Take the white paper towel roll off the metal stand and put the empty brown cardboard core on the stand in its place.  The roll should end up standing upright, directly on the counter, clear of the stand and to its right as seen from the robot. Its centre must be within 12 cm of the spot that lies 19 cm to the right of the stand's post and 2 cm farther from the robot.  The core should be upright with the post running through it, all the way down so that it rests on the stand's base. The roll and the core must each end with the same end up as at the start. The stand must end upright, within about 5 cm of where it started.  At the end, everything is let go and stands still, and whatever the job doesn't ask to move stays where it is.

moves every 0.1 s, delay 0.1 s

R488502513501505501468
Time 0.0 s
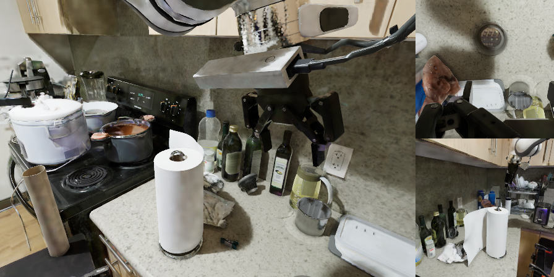C525 R537546328527596498440518578086e407467285

R476504525501509503468
R462507539502515505472
R452508546503519507482
R449508546504522507492
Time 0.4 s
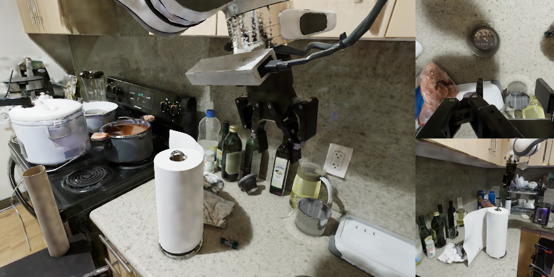C525 R529548339523597497451515586055e407467287

R449507542504524508500
R451506538504525508500
R452505536504525508500
R454504536504525508500
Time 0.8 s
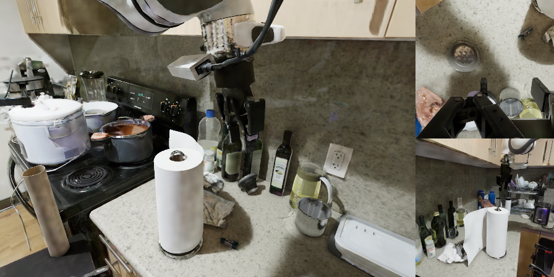C525 R516550352515599496472508596056e406467289

R454504537504525508500
R454504538504525508500
R454504540504525508500
R454504542503524508500
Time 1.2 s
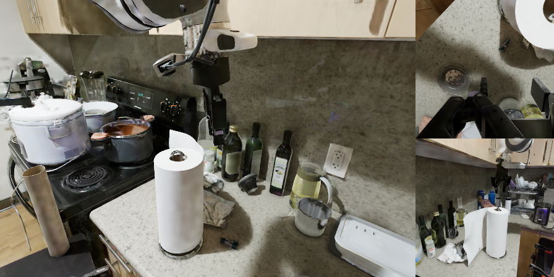C525 R505552363509600498492503600056e405467290

R455505543503523508500
R460504538502519507500
R466504532501515506500
R473503524501510505500
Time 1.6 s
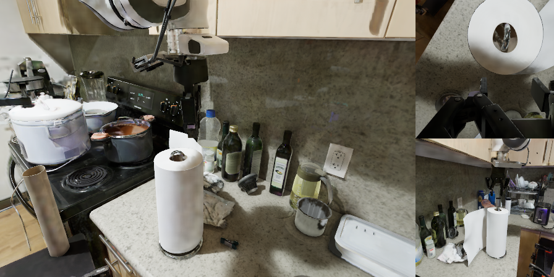C525 R492554376503600500512500599056e405467292

R478502520500506504500
R485501512500504503500
R490500507500503503500
R493499503500502502500
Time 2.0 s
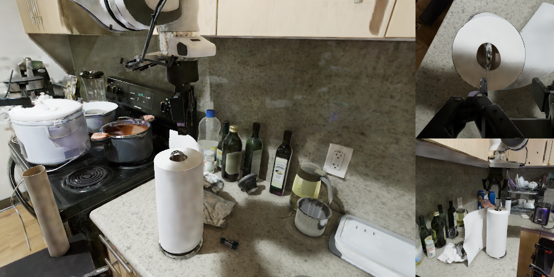C525 R489554380502600500514499599056e405467293

R495499502500502502500
R495498502
R495498502
R495499501
R496499501
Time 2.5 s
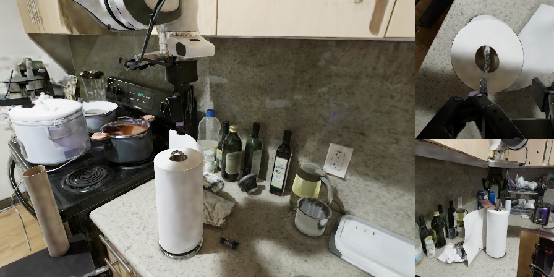C525 R488554380501600501516499599056e405467293

R498500500
hold
hold
hold
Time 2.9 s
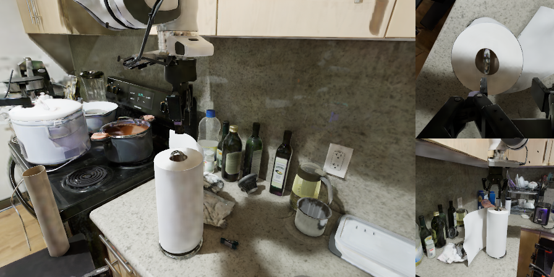C525 R488554380500600500516500599056e406467294

R499511506500501500500
R498522512500502500500
R497533514500503500500
R499538514
R500537511
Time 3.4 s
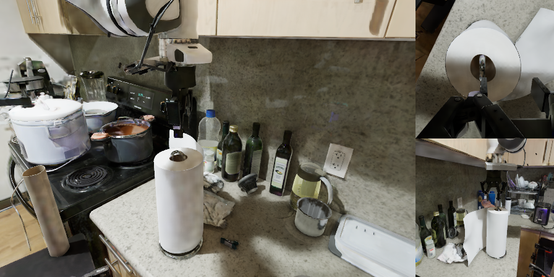C525 R486562384498600499519501598056e409467296

R501531506
R502525503
R502520501
R502516500501501497500
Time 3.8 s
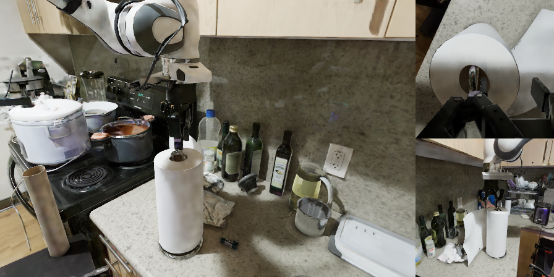C525 R486569385497600499520501598056e412467299

R501512499501500497500
R501511499501500497500
R502511498501500497500
R502512498501500497500
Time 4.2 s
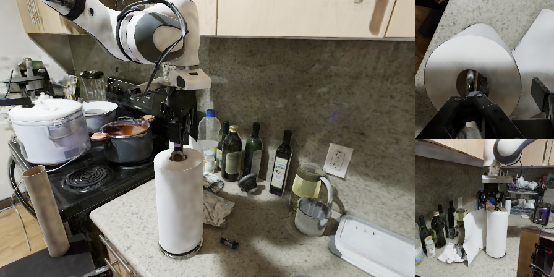C525 R486571386497600499520501598056e412467299

R502513498501499497500
R502510498501499497500
R502508498501499497500
R502505499501499497500
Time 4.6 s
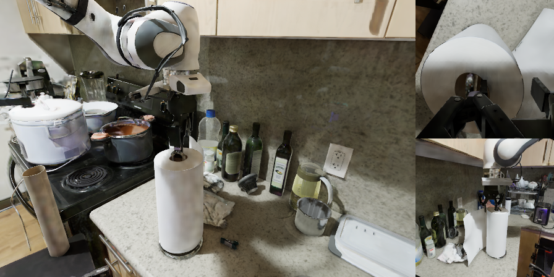C525 R486574386497600499520501598056e413467300

R502504499501499497500
R502503499501499497500
R502503498501499497500
R501502498
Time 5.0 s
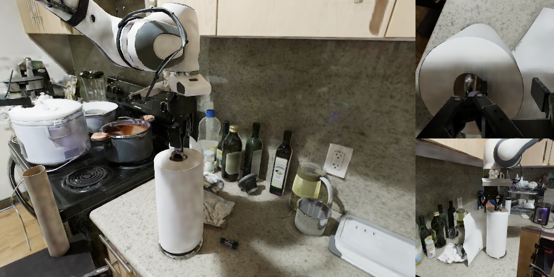C525 R486575386498600500520500598056e413467300

R501501497
R501499497
R501498497
R500497497
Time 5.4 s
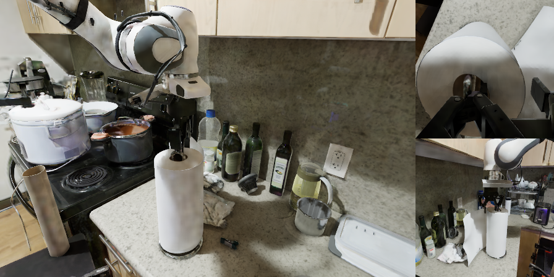C525 R487575386499600500520500598056e413467299

R500498498
hold
hold
hold
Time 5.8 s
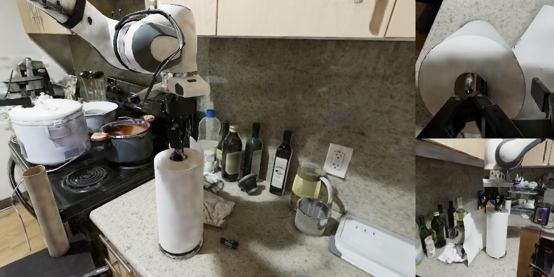C525 R487575385500600501520499598056e412467299

hold
R500501499499500500460
R500501499499500500460
R500500499500500500460
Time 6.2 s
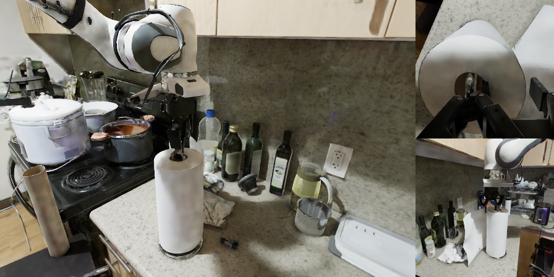C525 R487575385501600500519500598038e412467299

R500499501500501501460
R500500501500501501467
R500500501500501501470
R500500501500501501470
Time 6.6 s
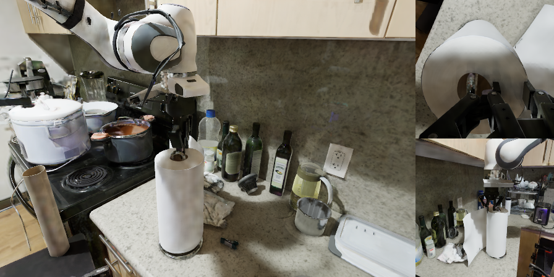C525 R487575385501600500519500598030e412467299

R500500501500500501470
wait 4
R500488501
R500476501
R500457502
R501441502
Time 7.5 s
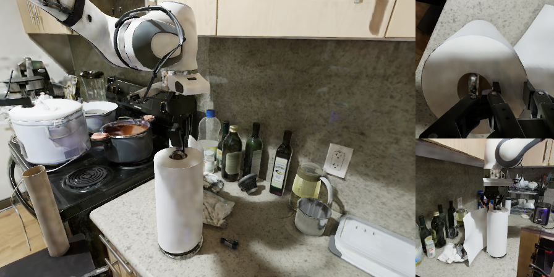C525 R487569385499600499520502598030e411467298

R500428502
R499422501
R498420501
R498421501
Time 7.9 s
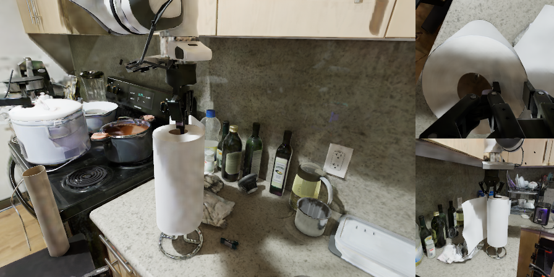C525 R487548385500600499521501598030e408467295

R499423502
R500424503
R501425503
R501425504
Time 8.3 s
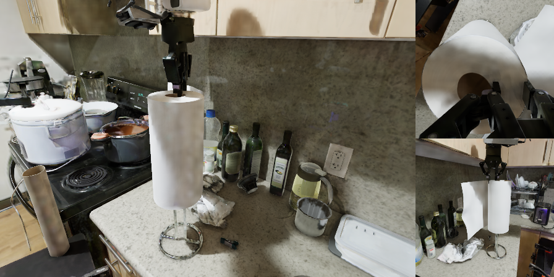C525 R486528384500600499521501598030e406467294

R502425504
R504426505
R505427506
R507427507
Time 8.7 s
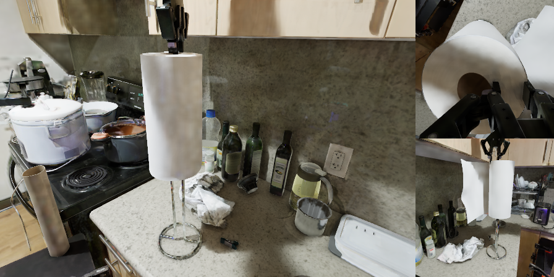C525 R484503383500600500520500598030e409467296

R508449508
R510470508
R510488508
R509497507
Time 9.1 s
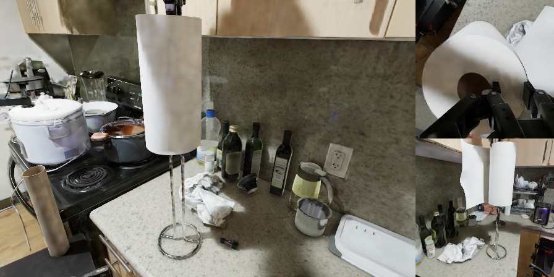C525 R485494384499600501520500598030e413467299

R507498506
R505498504
R504497503
R502498501
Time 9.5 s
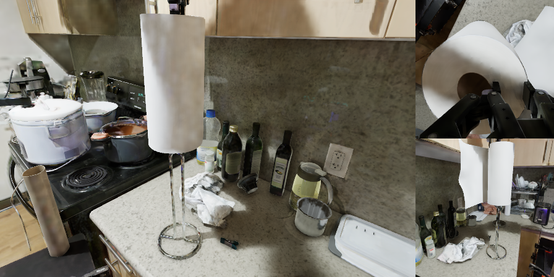C525 R487493385499600500519500598030e415467301

hold
hold
hold
hold
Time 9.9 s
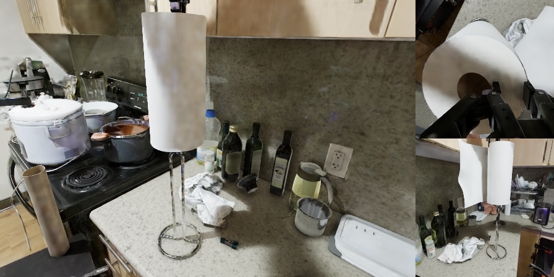C525 R487493385500600500519500598030e415468301

R509501490
R518501481
R527501471
R533501464
R534501462
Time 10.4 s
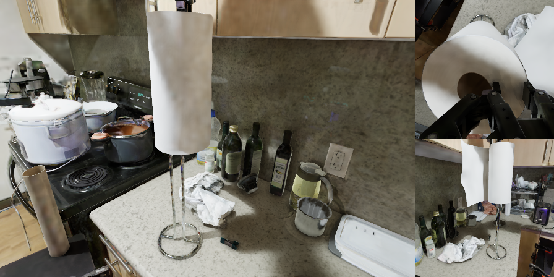C525 R493493380500600500521500598030e416468300

R534501462
R533501462
R532501462
R524501472
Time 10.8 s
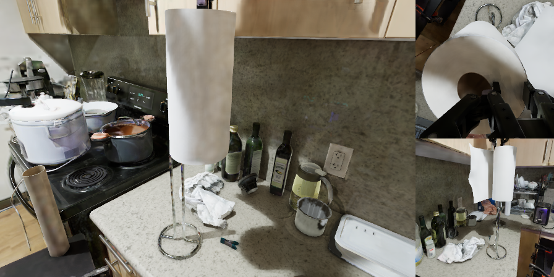C525 R503493368500600500522500598030e417468299

R525501472
R527501471
R532500467
R527500474
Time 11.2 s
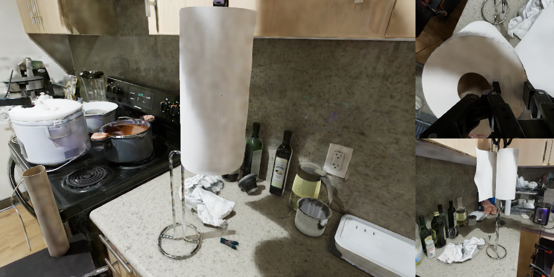C525 R511493360500600499522501598030e419468298

R527508475
R526517476
R527522476
R521533482500497499490
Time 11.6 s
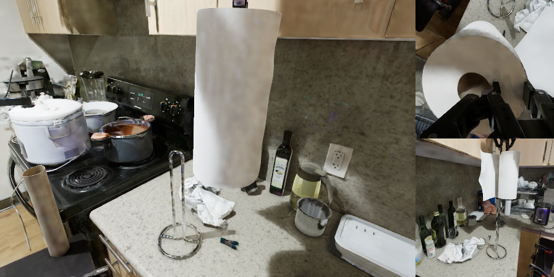C525 R519497352499600499522501598030e421468298

R513542489500497498490
R505549495500497498490
R500540496501497498490
R496540494501497498490
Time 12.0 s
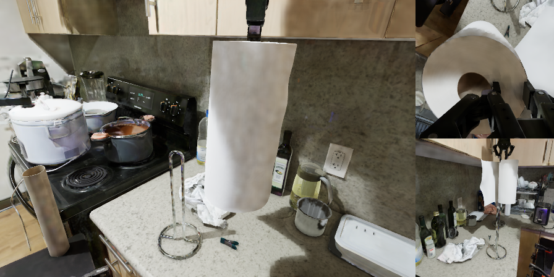C525 R522508351498600498522503598030e421468297

R494541494502497497490
R494546493502497497490
R494537493501498497490
R494539493501498497490
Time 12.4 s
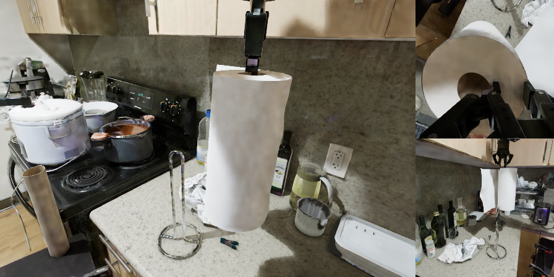C525 R522521351498600497522503598030e418467296

R495541494501498497490
R495546494502498497490
R495537494501498498490
R494538494501498498490
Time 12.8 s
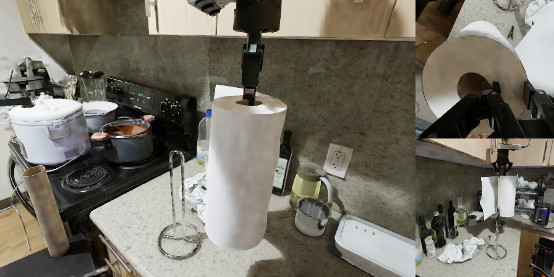C525 R522533351498600497521503598030e417467295

R495540494502498497490
R495545495502498497490
R495536494502498497490
R495536494501498498490
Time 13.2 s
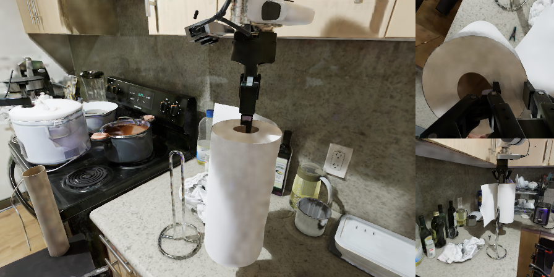C525 R522544351498600497521503598030e417467295

R496538494501499497490
R497544495502499497490
R497536495502499498490
R497538495
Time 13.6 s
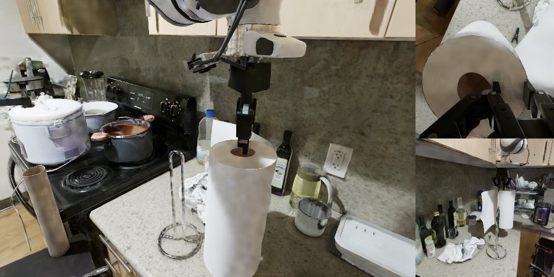C525 R521555351499600497520503598030e417467295

R499537495
R499538496
R500530495
R500526495
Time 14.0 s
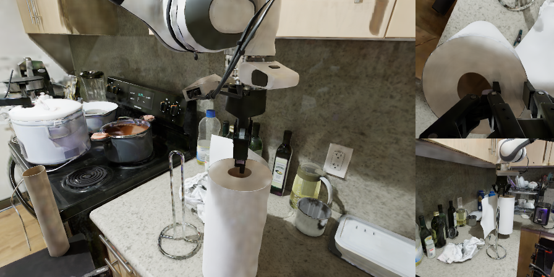C525 R521567351499600497520503598030e419467296

R500522495
R500519495
R500517495
R500513495
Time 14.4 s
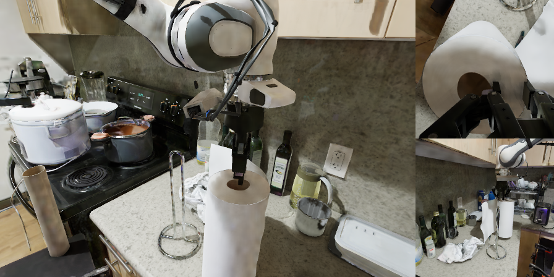C525 R521572351499600497520503598030e420468297

R501511495
R501510495
R501511495
R500511495
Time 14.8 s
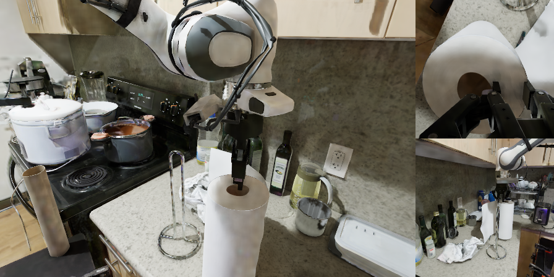C525 R521575351499600497520503598030e421468298

R500510494
R500507494
R500504494
R500502495
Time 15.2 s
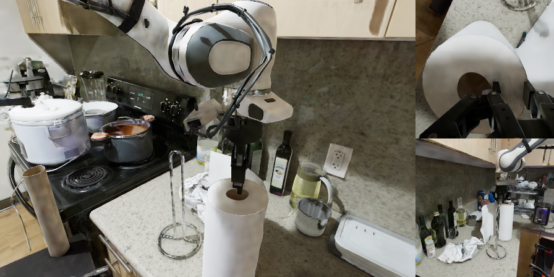C525 R521577351499600497520503598030e422468298

R500501495
R500501495
R499500496
R498501496
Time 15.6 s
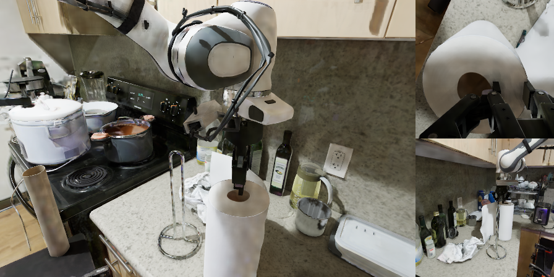C525 R521577350500600498521502598030e422468298

R498501497
R498501498
R499501499
hold
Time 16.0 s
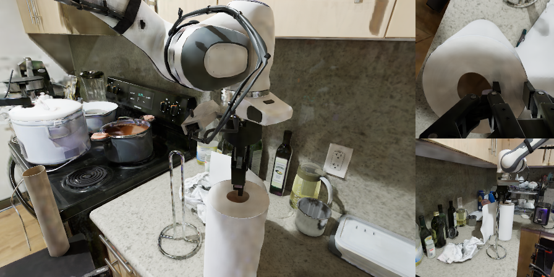C525 R521577350501600499520501598030e420468297

hold
hold
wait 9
R499501500499500500540
R499500500499500500540
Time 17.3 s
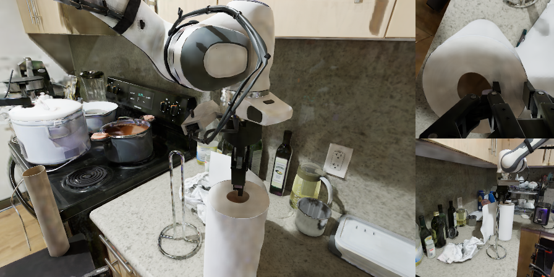C525 R521577349501600499520501598030e420468297

R499487500499500500540
R500473500500500500540
R494451502500500499531
R488434504500500498521
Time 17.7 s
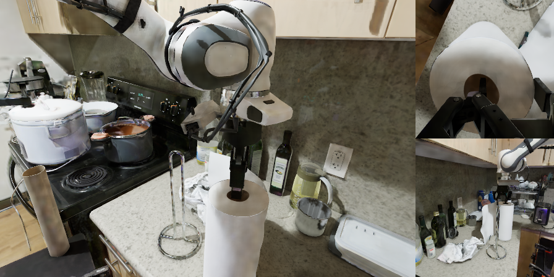C525 R520575349499600498520503598067e418468296

R465438507501500498512
R444450510
R427469513
R416483514502501498500
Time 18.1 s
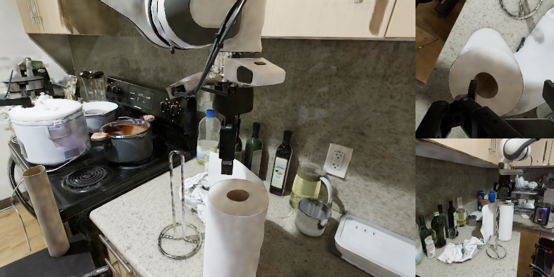C525 R507560351499600496518504598079e406468290

R412491513503502498500
R412493511503502498500
R412494510503503498500
R413493509504503498500
